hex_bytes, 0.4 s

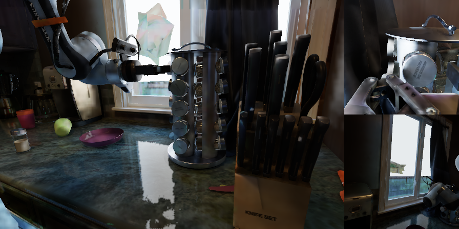R -2 -15 576, 98 -1 -22, -22 0 -98, 69. Camera 278, -1 24 97, 100 4 0

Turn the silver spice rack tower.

7FEA017737F78017FD387
